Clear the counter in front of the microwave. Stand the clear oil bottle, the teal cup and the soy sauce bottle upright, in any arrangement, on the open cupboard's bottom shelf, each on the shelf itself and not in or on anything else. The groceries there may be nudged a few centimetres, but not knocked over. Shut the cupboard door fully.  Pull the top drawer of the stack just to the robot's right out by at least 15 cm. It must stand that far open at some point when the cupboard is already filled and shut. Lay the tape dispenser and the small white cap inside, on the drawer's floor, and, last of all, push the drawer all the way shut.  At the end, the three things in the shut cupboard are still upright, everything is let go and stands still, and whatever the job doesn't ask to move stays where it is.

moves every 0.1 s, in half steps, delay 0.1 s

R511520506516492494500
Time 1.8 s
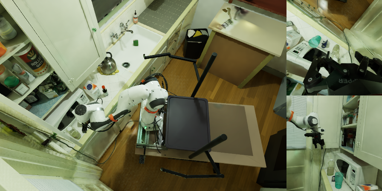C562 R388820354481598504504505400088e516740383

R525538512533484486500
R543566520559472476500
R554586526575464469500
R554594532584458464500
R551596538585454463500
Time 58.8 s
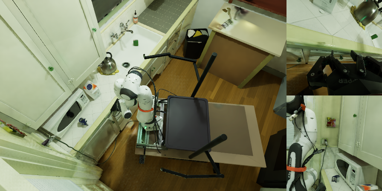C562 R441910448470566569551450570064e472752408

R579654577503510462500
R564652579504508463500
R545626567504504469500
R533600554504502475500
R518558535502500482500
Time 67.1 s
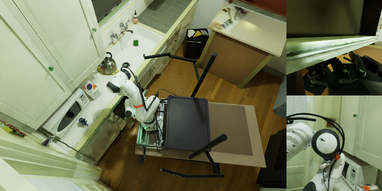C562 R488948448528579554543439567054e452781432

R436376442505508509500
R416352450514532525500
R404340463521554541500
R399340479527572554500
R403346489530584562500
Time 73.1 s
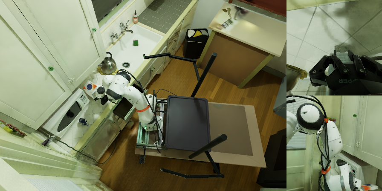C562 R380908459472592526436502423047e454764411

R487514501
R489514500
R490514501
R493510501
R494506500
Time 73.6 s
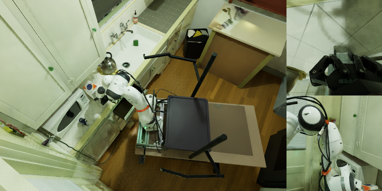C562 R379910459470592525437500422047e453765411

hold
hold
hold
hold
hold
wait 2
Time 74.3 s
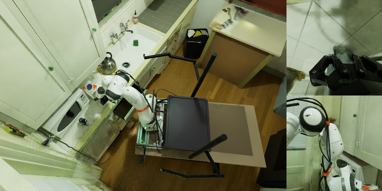C562 R378910460469592525437500423048e452766411

hold
R504498499
R504498499
R504502499501498499460
R504504499501498499460
R504504499500498500460
R503506497499500499465
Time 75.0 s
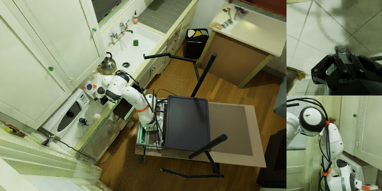C562 R378909460469592525437500422027e452766411

R515486492499500499473
R523464487499500499473
R564454469496504496473
R605446452493506493490
R654448437488512487490
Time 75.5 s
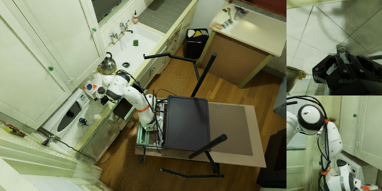C562 R384906456471593523435498424027e459760410

R686448427484514482490
R704452421482516481490
R711454423482516481490
R712476433484516479490
R711500437484514479490
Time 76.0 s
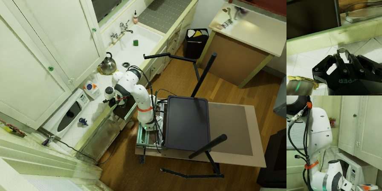C562 R418903443483598514426497433027e474750411

R690544459484514479490
R668582476484516479490
R617616507484516482490
R573644523482516484490
R535640530485512487490
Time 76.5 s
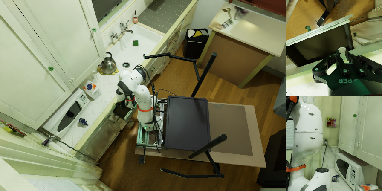C562 R444915439495600505419499442027e476751414

R514630533488508490490
R499592523492504494490
R491556514493502498490
R484526506
R486508505
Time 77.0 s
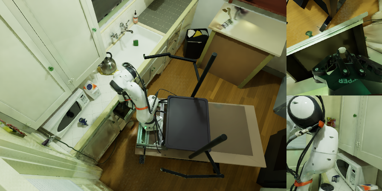C562 R448931443501600500417501444027e462764425

R488500505
R491500502
R493500501e503500503
hold
hold
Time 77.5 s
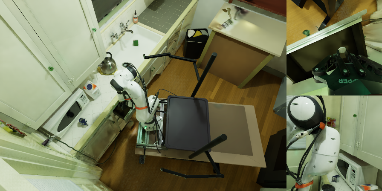C562 R446931444499600499417499445027e463765427

hold
hold
R504502499
R504502499
R504502502
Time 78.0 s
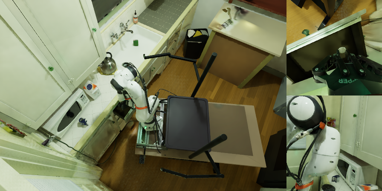C562 R446931443500600499417499445027e463765427

hold
hold
hold
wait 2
R500526500e458530490
R500552500e428560490
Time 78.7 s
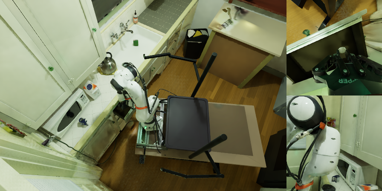C562 R447932444500600499417500445027e460767427

R499588501
R494618500
R494626500
R496622504
R495598510e440610506
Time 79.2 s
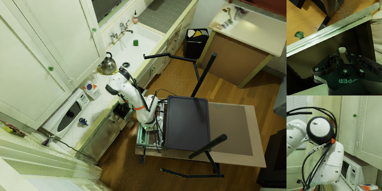C562 R447950442502600498416501446027e447783427

R497574514504498504490e464582508
R492548512504498504490
R493532510503496506490
R491516508503496506490
R493506510503496506490
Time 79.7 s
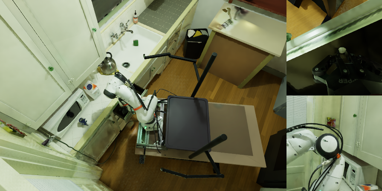C562 R447958442503600499416502446027e441794428

R494506508503496506490
R495506507503496506490
R495504507501496504490
R497504506501496504490e501508507
R498504504
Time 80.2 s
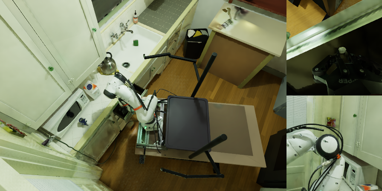C562 R446958443501600500416501446027e441795428

R500504503
hold
hold
hold
hold
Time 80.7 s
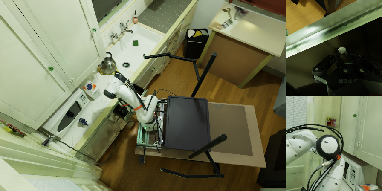C562 R446959444500600500417500445027e441795428

hold
hold
hold
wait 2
R504502499500500500540
R504500499500500500540
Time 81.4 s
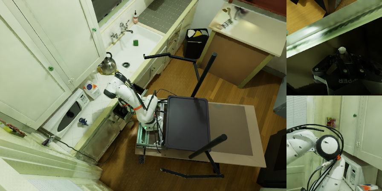C562 R446959444500600500417500445027e441795428

R504470499500500500540
R499438499500500500540
R492384494501498501533
R489338488501496501524
R475308461503488503515e614286441
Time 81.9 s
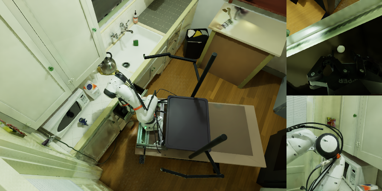C562 R444950443498600500417499444073e447784425

R462294435506482503507e636276411
R445298401507474505500
R435306378507470505500
R415326369508468506500
R404342374510466507500
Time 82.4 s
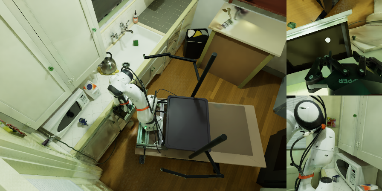C562 R427921427492600503429496430077e463759412

R388362386512468508500
R377380398512470508500
R365394412512470508500
R353406423512468508500
R343416435512468508500
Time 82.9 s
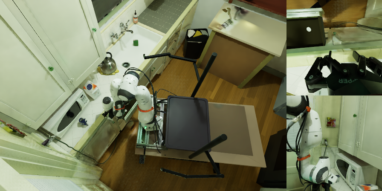C562 R400901407483598505446495416077e474748400

R337422440512468508500
R331428443512468508500
R329434437512468508500
R332442435511468506500
R337450435511470506500
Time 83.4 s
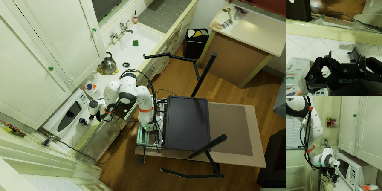C562 R372888397475597507463497407077e472749397

R366462446508476503500
R393472460507480502500
R435484476507488499500
R467492487506494497500
R488494492506498497500
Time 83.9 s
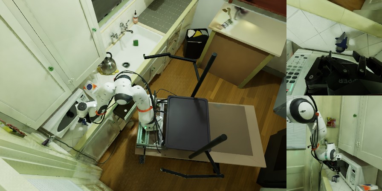C562 R353884390471595506474498403077e464753397

R497494494506498497500
R502492496506498497500
R502490496506500497500
R503490497
R501492501
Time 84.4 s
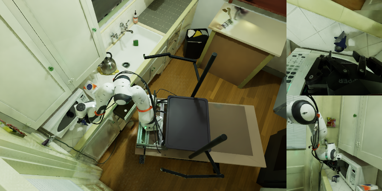C562 R352884388472596506475499403077e463754397

R503492506
R504494507
R505494506
R504496502
R506498497
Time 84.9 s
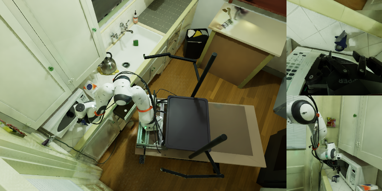C562 R352883389472596508475501403077e463753396

R506500497
R506500497
R506502500
R506502500
R503500500
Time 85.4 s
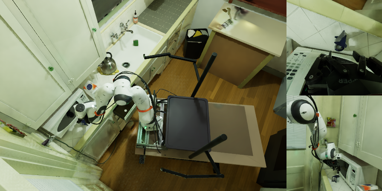C562 R353883389472596508474501403077e464753396

R503500500
hold
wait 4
R490528501
R483556505
R474584505
